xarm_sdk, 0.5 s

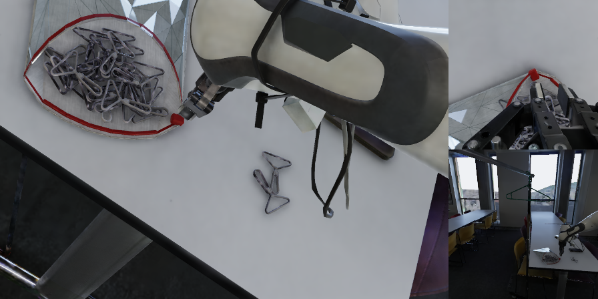R 667 -185 80, 3 -2 -100, -74 68 -3, 23. Camera 302 210 696, 38 -52 -76, -22 -85 47
arm.set_servo_cartesian([666.7, -185.4, 80.4, -178.1, 0.5, -132.6])
arm.set_gripper_position(227)

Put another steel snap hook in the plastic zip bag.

arm.set_servo_cartesian([626.8, -260.8, 77.7, -179.5, 0.6, -150.3])
arm.set_gripper_position(223)
